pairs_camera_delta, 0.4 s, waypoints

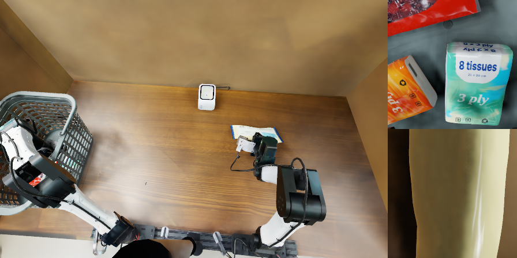R 299 35 935, 11 -53 84, 5 -84 -54, 23. L -559 135 824, 0 52 86, 36 -80 48, 73. Camera 900, 0 -47 -88

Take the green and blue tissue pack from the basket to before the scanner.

R: position x=+1 y=+0 z=+0 rotation rx=-0.1 ry=-0.3 rz=-0.1 grip=-23 | L: position x=+2 y=-8 z=+4 rotation rx=+1.8 ry=+0.8 rz=+0.7 grip=-1
